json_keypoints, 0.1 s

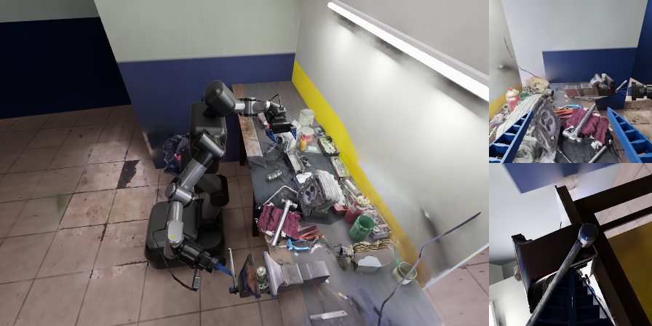R 44 -778 61, 83 -52 -21, -2 35 -94, 0. L 369 -260 312, 3 -100 0, -100 -3 -1, 100. Camera 36 -1163 1060, 10 71 -70, 99 -14 0
{"right": {"points": [-55.5, -715.8, 86.6, 44.3, -781.2, 70.8, 44.0, -774.2, 52.1]}, "left": {"points": [366.2, -139.6, 311.8, 309.5, -261.2, 311.1, 429.5, -257.9, 311.9]}}

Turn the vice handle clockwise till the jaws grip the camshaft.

{"right": {"points": [-53.5, -730.0, 97.9, 46.1, -796.1, 83.5, 45.9, -789.3, 64.7]}, "left": {"points": [366.1, -139.5, 311.9, 309.2, -261.1, 311.3, 429.8, -257.7, 312.1]}}
